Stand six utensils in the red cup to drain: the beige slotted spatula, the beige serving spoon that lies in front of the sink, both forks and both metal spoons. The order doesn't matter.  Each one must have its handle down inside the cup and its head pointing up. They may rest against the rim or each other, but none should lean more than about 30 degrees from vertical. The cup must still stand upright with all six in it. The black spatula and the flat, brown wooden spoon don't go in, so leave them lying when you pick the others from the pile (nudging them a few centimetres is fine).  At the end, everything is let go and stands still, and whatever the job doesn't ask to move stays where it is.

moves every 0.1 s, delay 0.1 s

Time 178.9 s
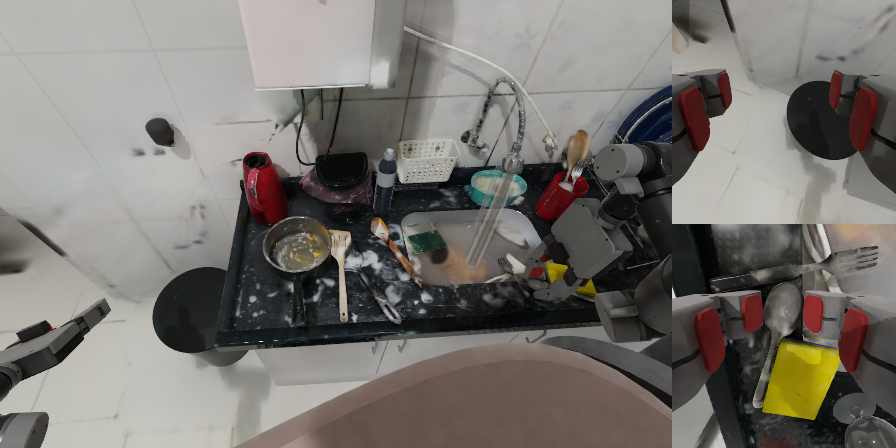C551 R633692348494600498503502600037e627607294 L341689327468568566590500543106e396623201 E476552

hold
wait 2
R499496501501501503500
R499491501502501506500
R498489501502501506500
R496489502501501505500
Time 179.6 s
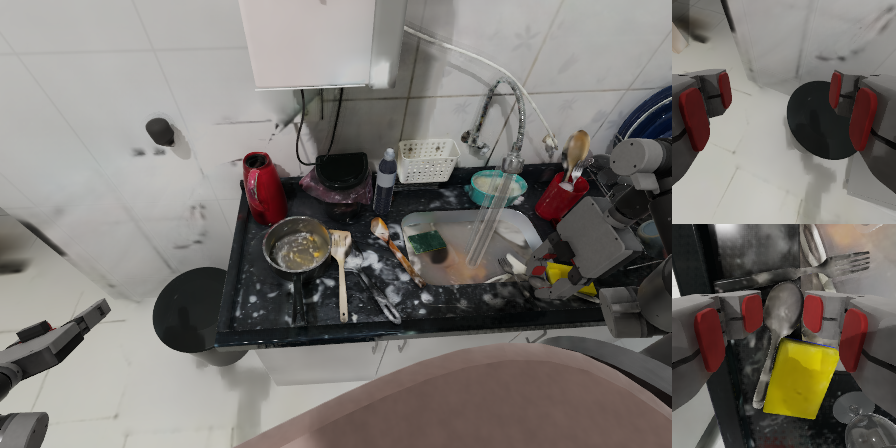C551 R632690348489599500504500600037e627606294 L341689327468568566590500543106e396623201 E476552

R495489502500501500500
R494489502499500496500
R494485503498499494500
R495480503498500492500
R496475503498500493500
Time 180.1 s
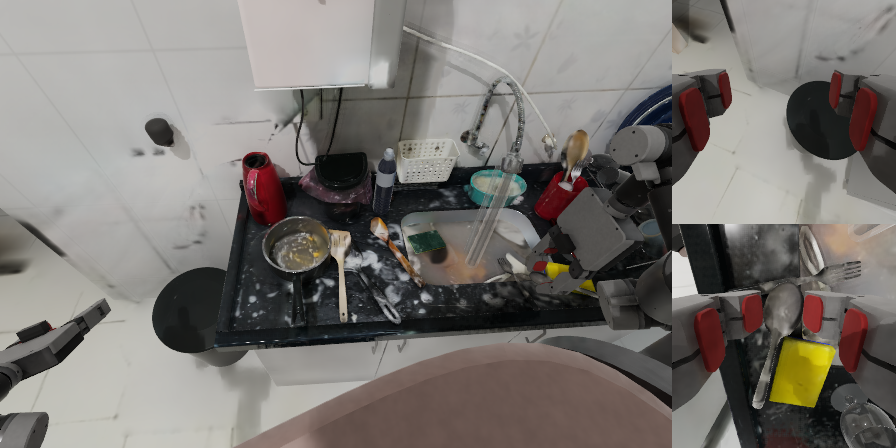C551 R630683348493600497505503600037e627605298 L341689327468568566590500543106e396623201 E476552

R498471502498499494500
R499483503500500496500
R499496502
hold
hold
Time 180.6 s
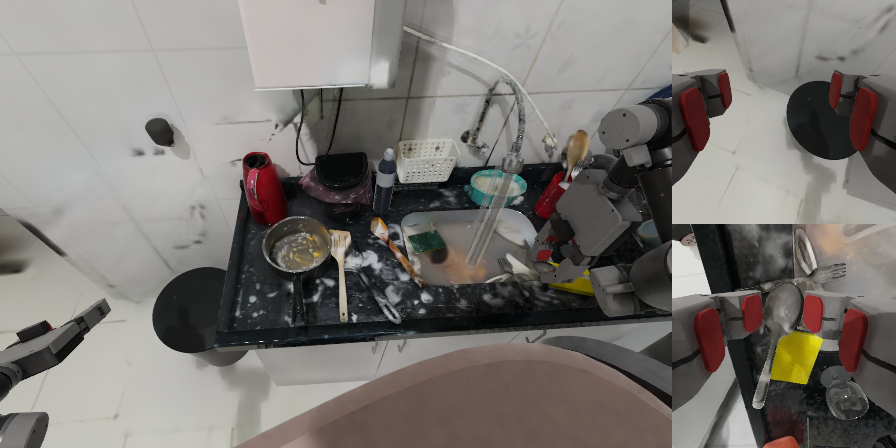C551 R629674350501600496505504600037e626602303 L341689327468568566590500543106e396623201 E476552

hold
R503490502
R506481503
R513472511503503502500
R519466518506506503500
R529462527512511503500
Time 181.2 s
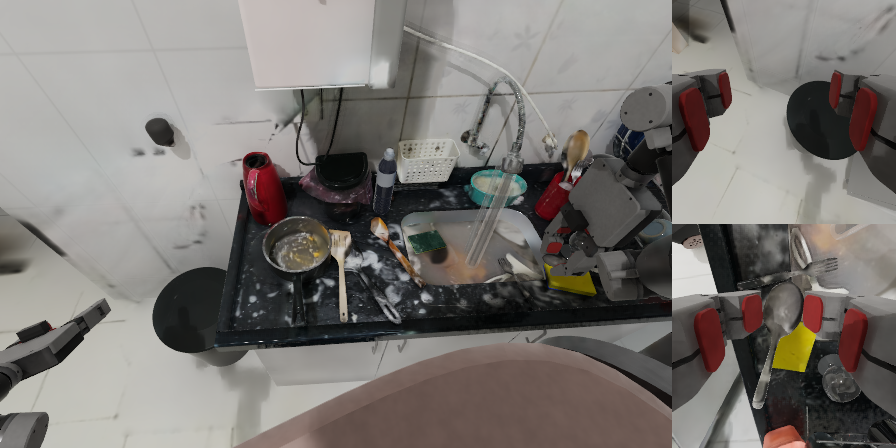C551 R633665352499600498508502600037e628598306 L341689327468568566590500543106e396623201 E476552

R536461533516515505500
R538460534516516506500
R538460534516516506500
R538460535517516505500
R538460535517517506500
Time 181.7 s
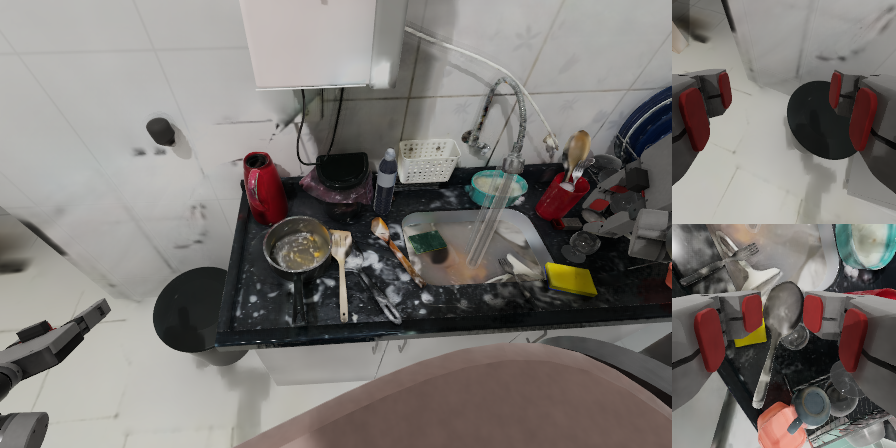C551 R652644369493596528536476590037e634589307 L341689327468568566590500543106e396623201 E476552

R534464534519519507500
R529467532522521507500
R520476527523522508500
R513483523523522509500
R506490519522522508500e453538502
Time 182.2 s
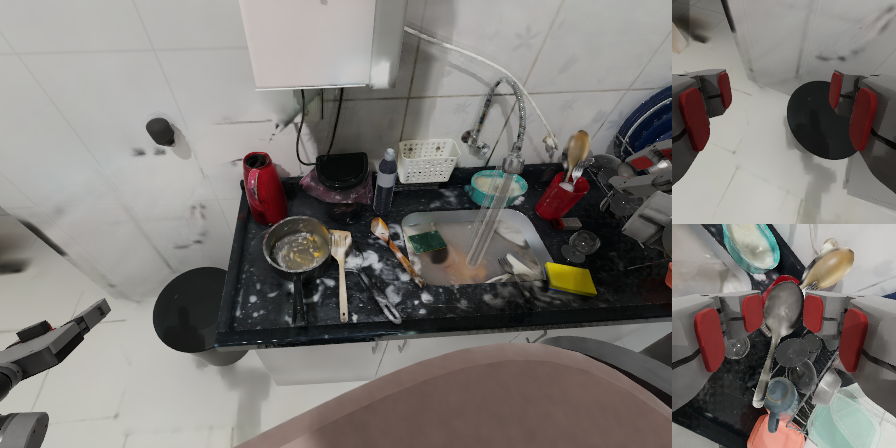C551 R668627387500576565570453554037e629593306 L341689327468568566590500543106e396623201 E476552

R501494516522522508500e439539501
R497497516523521509500
R496498515523521509500
R495500515522522509500
R494500515522521509500
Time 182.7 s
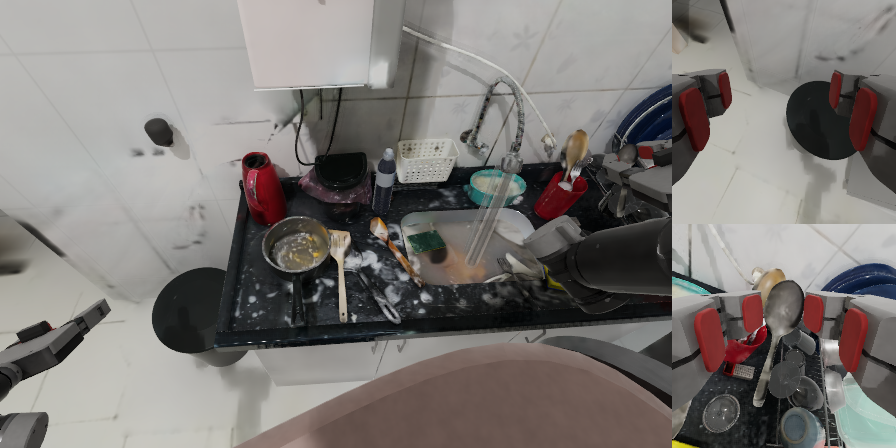C551 R670622396526542587588453497037e594610305 L341689327468568566590500543106e396623201 E476552

R493500517522520510500e412477498
R494502518521521510500e424467498
R503501528518517508500
R511503536513511506500
R515502527508507504500
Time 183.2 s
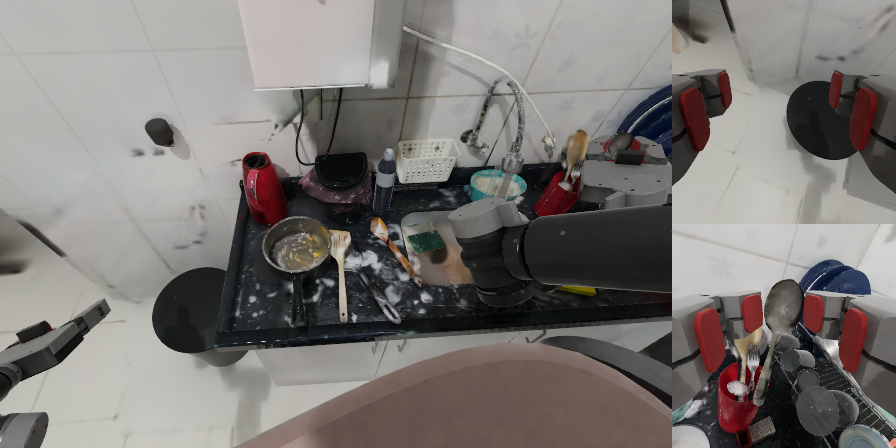C551 R672622408554514583583476450037e559602305 L341689326468568566590500543106e396623201 E476552

R511501519504504502500
R506500510
R501500503
hold
hold
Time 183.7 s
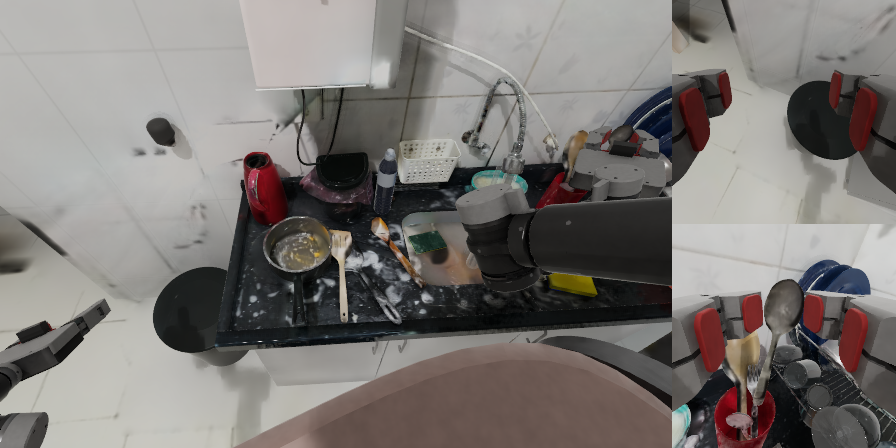C551 R676622415559511580581481444037e561599309 L341689327468568566590500543106e396623201 E476552

hold
R501505501497500501500
R503509502494499503500
R502517502496500503500
R502525500497500501500
R500532500
R500533500
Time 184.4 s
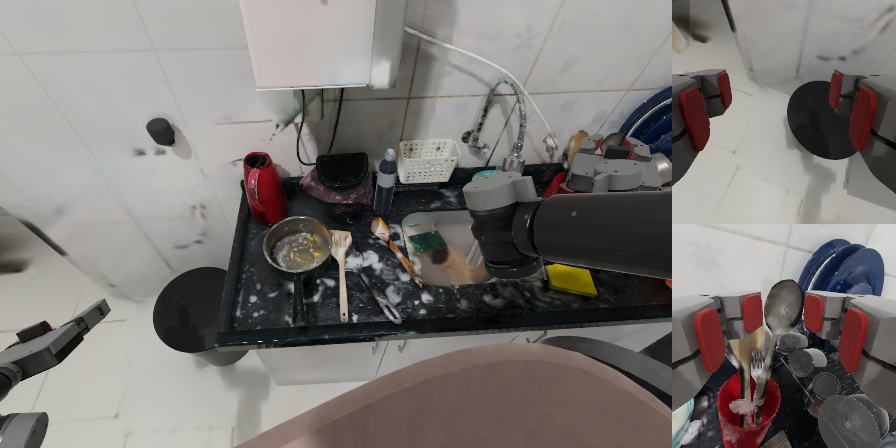C551 R677630416557518580582481446037e563598311 L341689327468568566590500543106e396623201 E476552

R500535499
R500534499
R500532499
R500530499
R500522500
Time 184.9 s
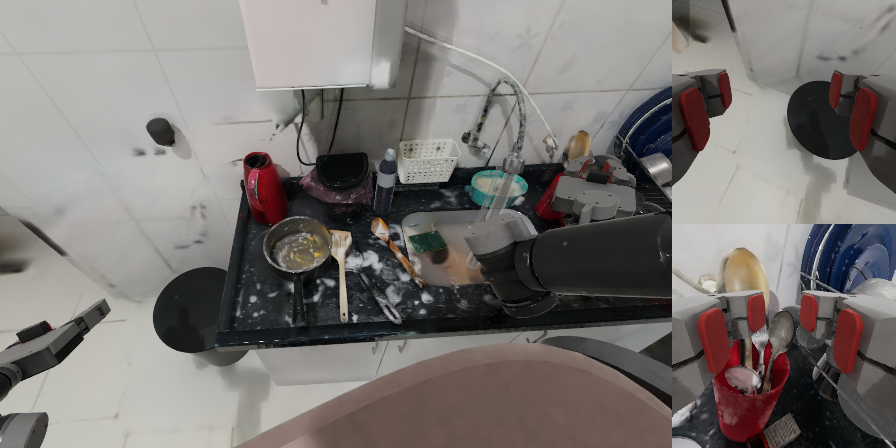C551 R677648416558518580582481446037e569609303 L341689327468568566590500543106e396623201 E476552

R499515500
R500507500
hold
R500500499500501500516
R500500500500500500517
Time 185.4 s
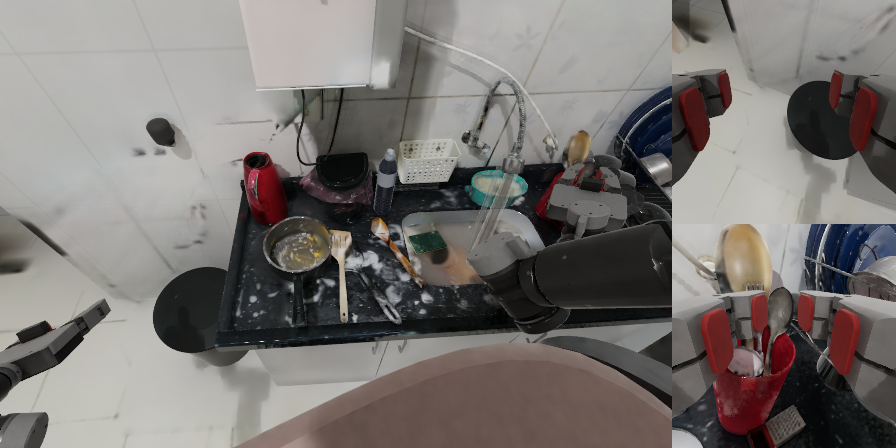C551 R677653415558518580581480446042e573612299 L341689327468568566590500543106e396623201 E476552

R500499500
hold
R495496493499501501500
R489493486498500502500
R485489480496500503505
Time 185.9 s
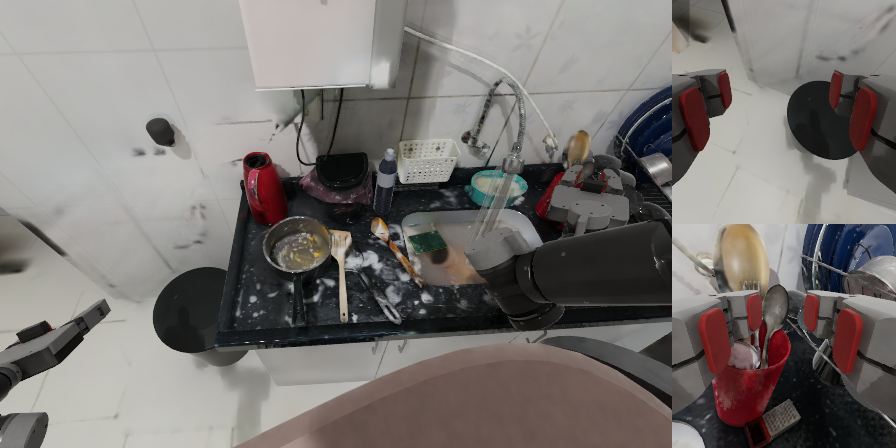C551 R676652413557520579582480446050e569610300 L341689327468568566590500543106e396623201 E476552

R483488476494500504506e464467519
R486489480495501505506
R489490484495501505507
R494494492497500502500
R500498499
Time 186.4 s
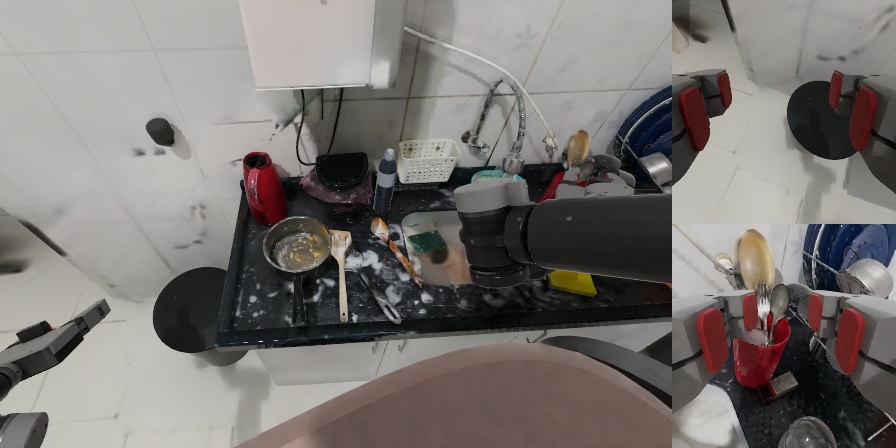C551 R668647404556531577583481448059e556596308 L341689326468568566590500543106e396623201 E476552

hold
hold
hold
hold
hold
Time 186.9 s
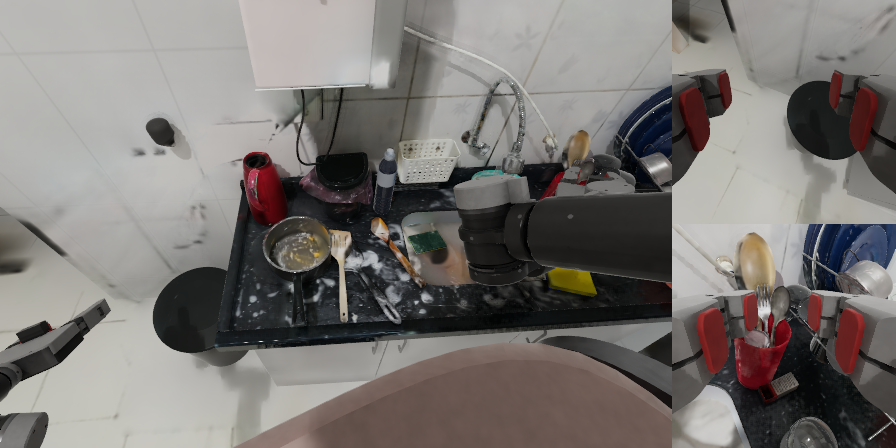C551 R668646404556531577583481448059e555596308 L341689327468568566590500543106e396623201 E476552

hold
hold
hold
hold
hold
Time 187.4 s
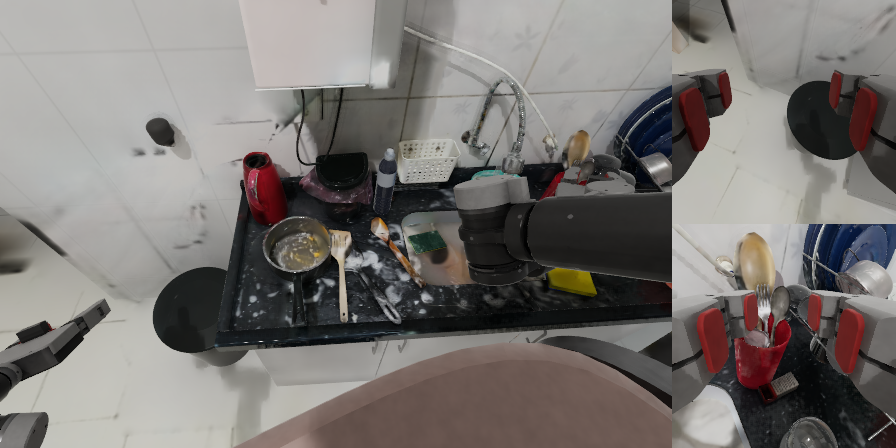C551 R668646404556531577583481448059e555595309 L341689327468568566590500543106e396623201 E476552

R496501493494497502500
R492501487488495504500
R489500481482493507500
R485500475476490509500
R485497471473489509500
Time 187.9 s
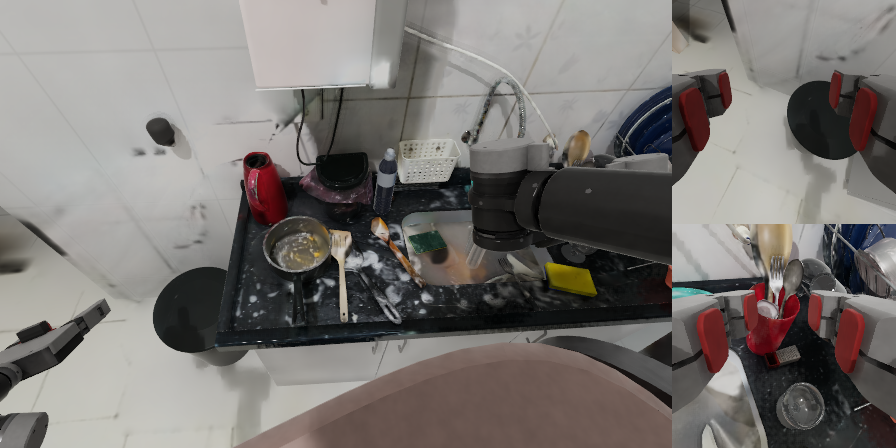C551 R662650396543554572590477463060e558585318 L341689327468568566590500543106e396623201 E476552

R483500469471488509500
R480504464471488509500
R476509461471488510500
R473516458474489509500
R471521456477490507500
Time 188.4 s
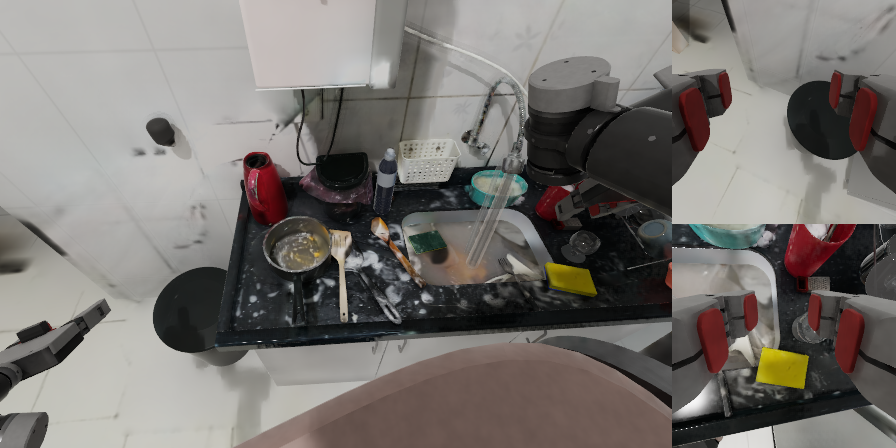C551 R649653376516591537599484497060e573569331 L341689327468568566590500543106e396623201 E476552

R469526457481492506500
R469528457485494505500
R470529458487494504500
R469529459487494504500e488522490
R474527467490496503500e488522489
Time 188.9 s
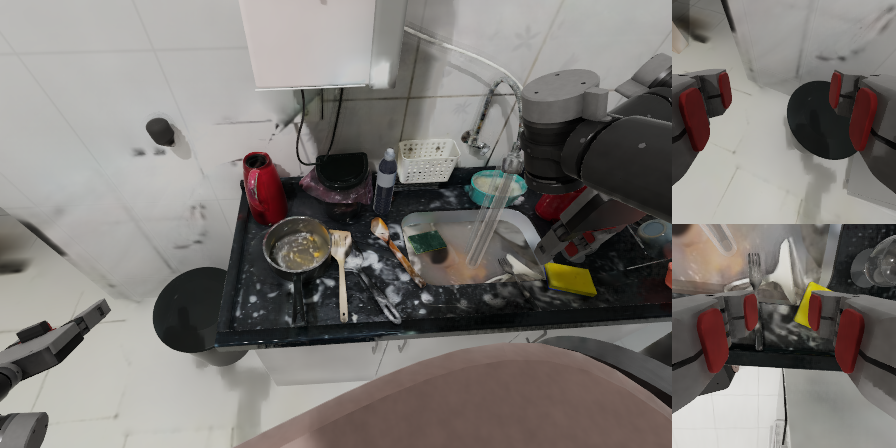C551 R632668353502600507599497514060e573573330 L341689327468568566590500543106e396623201 E476552

R481526475494498501500
R486521485
R490516492
R495508496
R498501498
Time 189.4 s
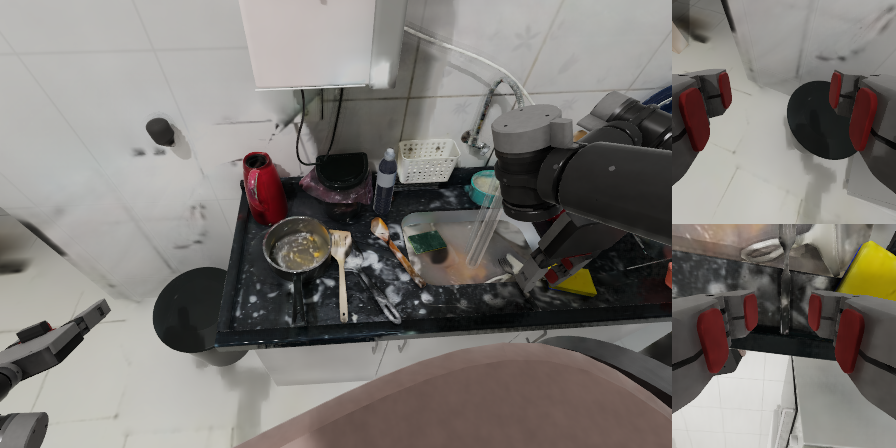C551 R624679343500600499599500517060e567581326 L341689327468568566590500543106e396623201 E476552

R500500500
hold
hold
R500506512500501500481
R499512523500502500481
R499514520500501500493
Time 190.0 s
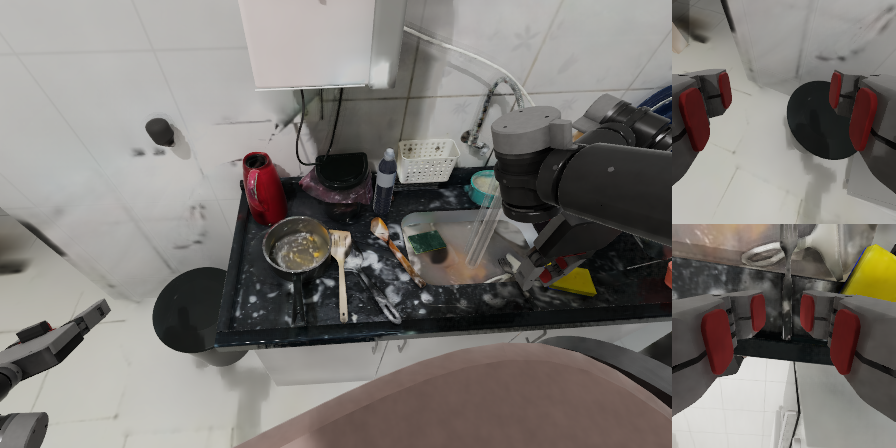C551 R623681346500600499599500516041e568581325 L341689327468568566590500543106e396623201 E476552

R499515516500501500500
R499516508
R500517501
R500514499
R500510500
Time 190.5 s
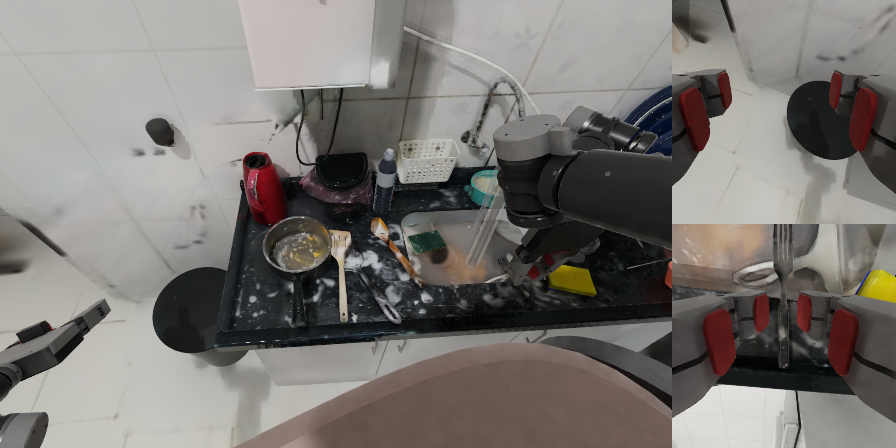C551 R623689352500600500599500515035e570584325 L341689327468568566590500543106e396623201 E476552

R500506500
R500502500
hold
hold
hold
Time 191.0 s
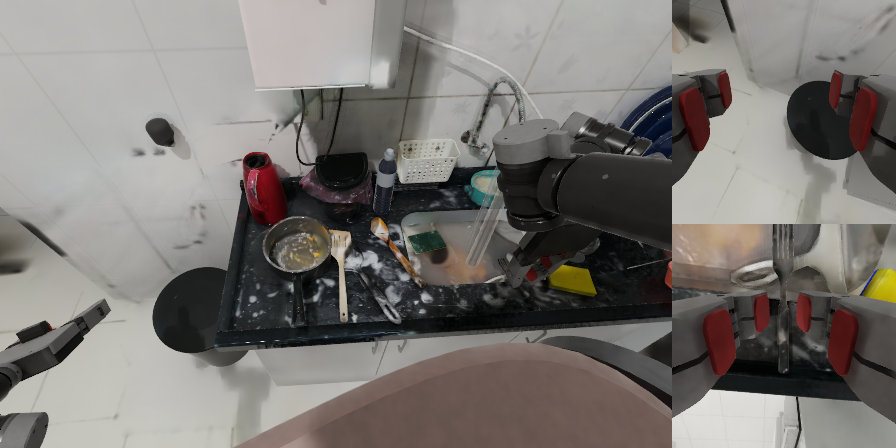C551 R623691352500600500599500515035e570585325 L341689327468568566590500543106e396623201 E476552

hold
hold
hold
hold
hold
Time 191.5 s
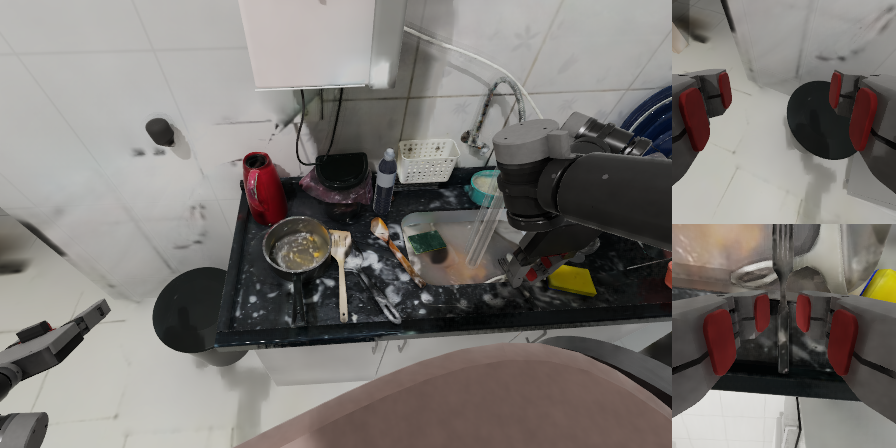C551 R623691352500600500599500514033e570585324 L341689327468568566590500543106e396623201 E476552

hold
R500503500
R500506500
R500506499
R500504499
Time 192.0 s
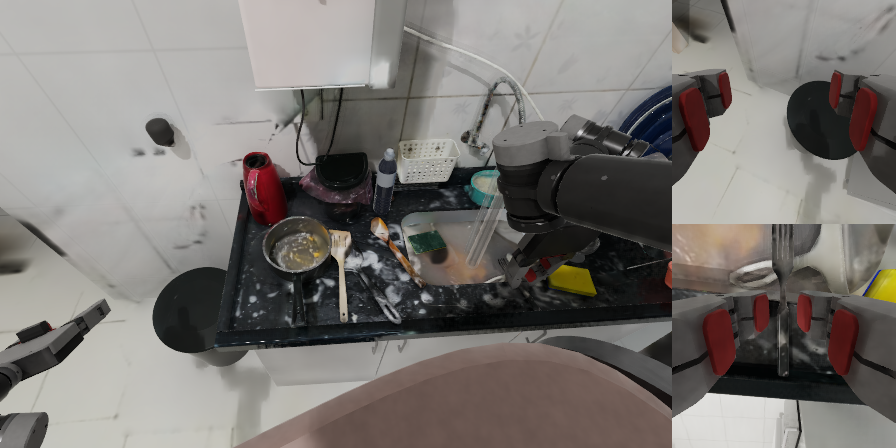C551 R623693352500600500599500514035e570586324 L341689327468568566590500543106e396623201 E476552

R500503500
hold
hold
hold
hold
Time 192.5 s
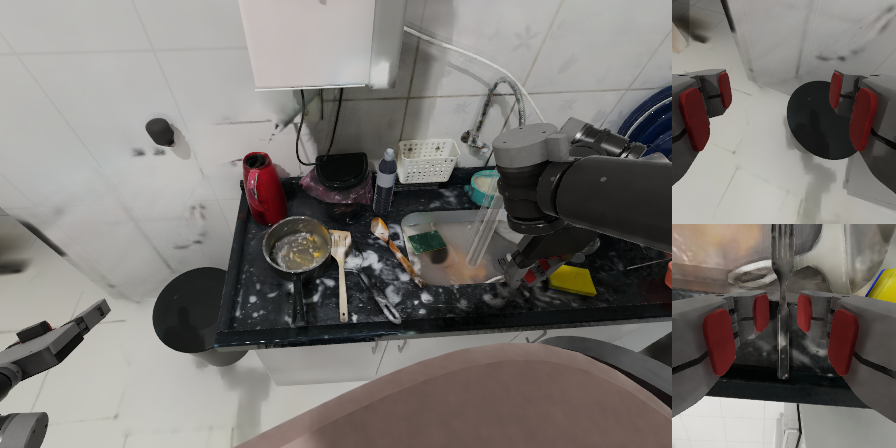C551 R623694352500600500599500515035e571586324 L341689327468568566590500543106e396623201 E476552

hold
hold
hold
hold
R500501500
hold
hold
hold
hold
hold
R500501499
R500502500
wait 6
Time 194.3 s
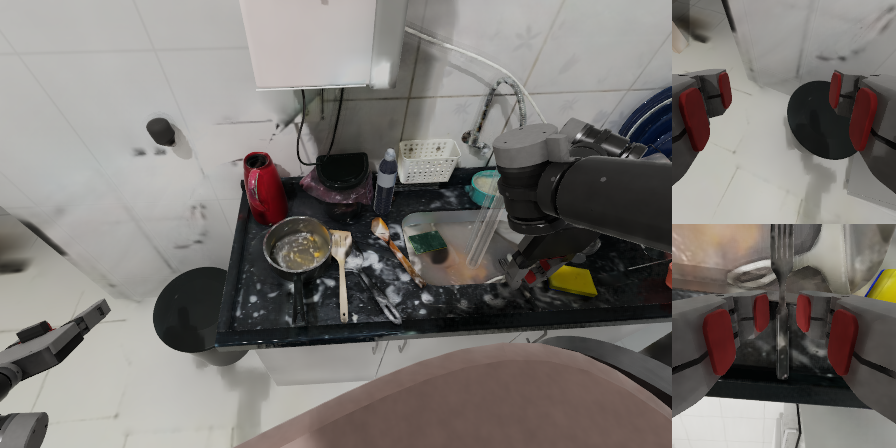C551 R624694352501600499599500515034e571587324 L341689326468568566590500543106e396623201 E476552

B500500494
R499501501 B500500492
R498501502 B500500490
R497501503 B500500489
R497501503 L499500498 B500500487
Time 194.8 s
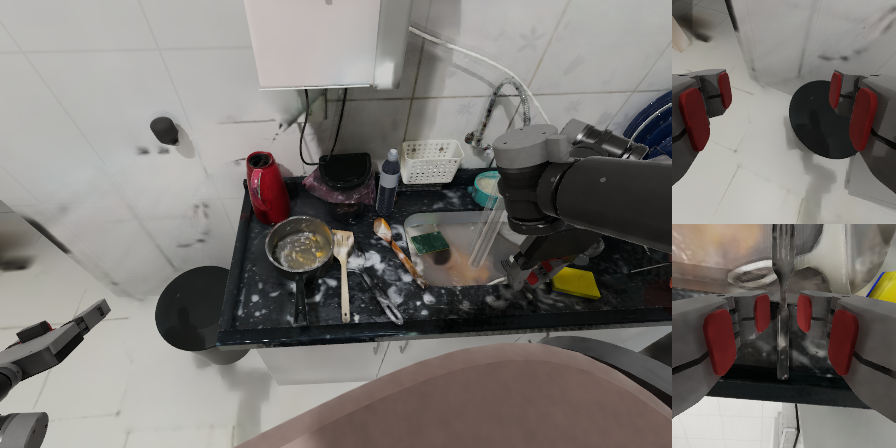C551 R624694351501600499599499515034e571587324 L341689326468568566590500543106e396623201 E476552

R496502504 L499500498 B500500486
R496502504 L498500497 B500500484
R495506509 L498500497 B500500483
R496502504 L499499498 B500500484
R494501503 B500500489
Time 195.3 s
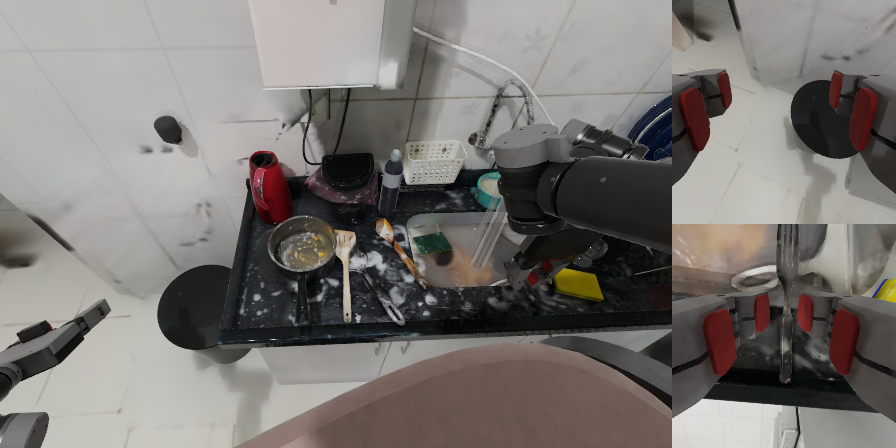C551 R625694351501600499599499514034e571587324 L341689327468568567590500543106e396623202 E476552

R498498500 B500500492
R499498499
hold
hold
hold
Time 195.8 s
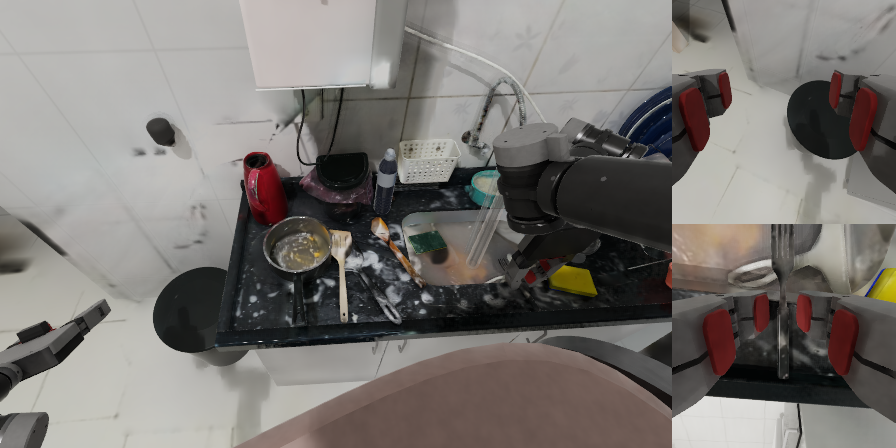C551 R623694352500600500599500514034e571586324 L341689327468568566590500543106e396623201 E476552

hold
R499500500500500501495
R499500501500500500495
R500501501500500500494
R499501500500500501494
R499501501500500500493
